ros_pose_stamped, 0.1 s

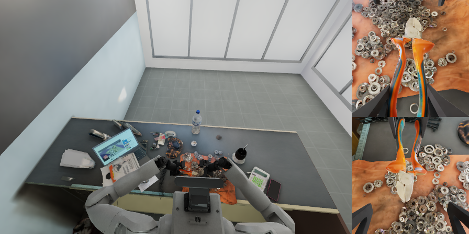R 427 -76 116, 1 71 -71, 100 0 1, 90. L 427 57 99, 1 -70 -71, -100 -1 -1, 44. Camera -67 67 1247, 67 4 -74, 5 -100 -1
right_pose: {position: {x: 0.4275, y: -0.0762, z: 0.1159}, orientation: {x: -0.654, y: -0.653, z: -0.273, w: 0.268}}
right_gripper: {position: 0.0895}
left_pose: {position: {x: 0.4267, y: 0.0567, z: 0.0986}, orientation: {x: 0.655, y: -0.654, z: 0.272, w: 0.265}}
left_gripper: {position: 0.0439}

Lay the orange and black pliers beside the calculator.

right_pose: {position: {x: 0.4275, y: -0.0762, z: 0.1157}, orientation: {x: -0.654, y: -0.653, z: -0.273, w: 0.268}}
left_pose: {position: {x: 0.4254, y: 0.0569, z: 0.0965}, orientation: {x: 0.658, y: -0.650, z: 0.269, w: 0.268}}
left_gripper: {position: 0.0000}
